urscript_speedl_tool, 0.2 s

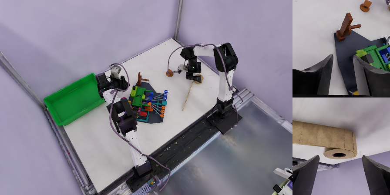R 373 1007 852, 25 97 -2, 15 -2 99, 87. L -135 920 726, 56 31 76, 83 -25 -51, 43. Camera 1055, 0 83 55, 100 0 0

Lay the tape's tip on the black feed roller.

speedl(in_tool([0.001, 0.001, 0.011, 0.00, 0.00, 0.00]), a=5) # right
rq_move(0) # right
speedl(in_tool([0.000, 0.000, 0.000, 0.00, 0.00, 0.00]), a=5) # left
rq_move(126) # left
